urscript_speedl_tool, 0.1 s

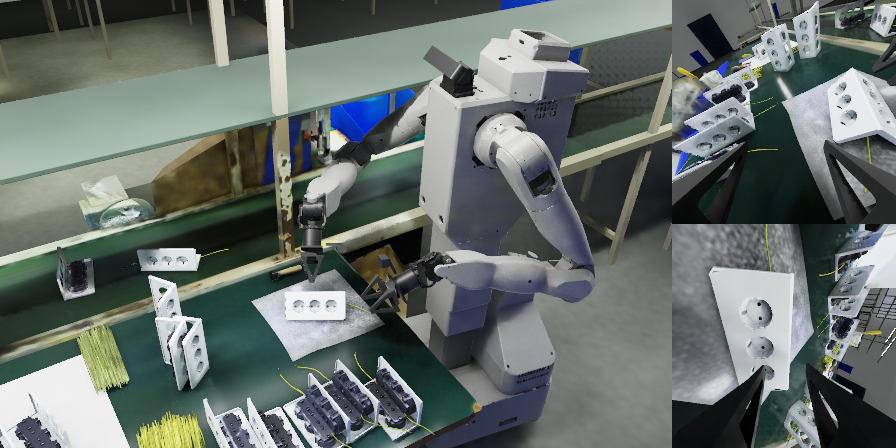R -72 1190 1453, 1 70 -72, 3 -72 -70, 48. L 93 1155 1303, -88 37 -31, -19 31 93, 90. Camera 1281, 0 56 83, 100 0 0

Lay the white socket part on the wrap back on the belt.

speedl(in_tool([0.006, 0.003, 0.012, 0.00, 0.00, 0.00]), a=5) # right
rq_move(113) # right
speedl(in_tool([0.000, 0.000, 0.000, 0.00, 0.00, 0.00]), a=5) # left
rq_move(2) # left
